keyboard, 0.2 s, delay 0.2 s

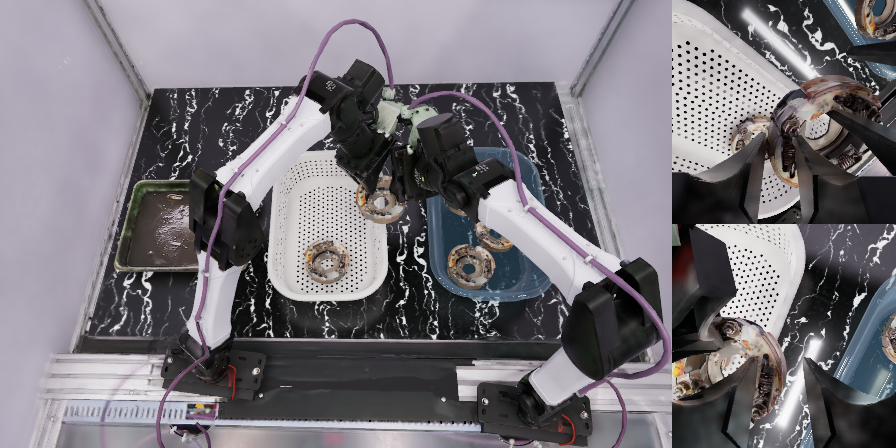R 95 773 504, -38 68 63, 91 16 38, 39. L 29 779 511, 43 90 3, 65 -29 -71, 25. Camera 973, -4 88 48, 100 4 0

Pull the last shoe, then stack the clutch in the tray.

R> d9 r16 s10 i2 q3 l1 z2 L> a4 q1 x25
